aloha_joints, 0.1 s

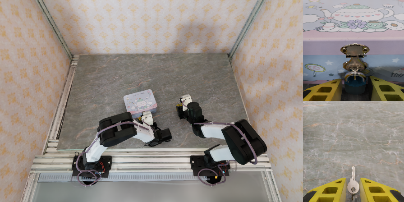R joints 26 79 15 33 5 3, 310 -173 56, 81 29 -51, 34 -94 0, 13. L joints -69 121 58 -22 -72 -85, 253 40 22, 91 28 -31, 29 -96 -2, 29. Camera -169 3 955, 49 -1 -87, -1 -100 0
[-1.204, 2.119, 1.012, -0.380, -1.262, -1.479, 0.31, 0.450, 1.375, 0.262, 0.576, 0.091, 0.058, 0.14]

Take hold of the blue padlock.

[-1.204, 2.119, 1.012, -0.378, -1.262, -1.477, 0.25, 0.450, 1.375, 0.262, 0.576, 0.091, 0.058, 0.06]
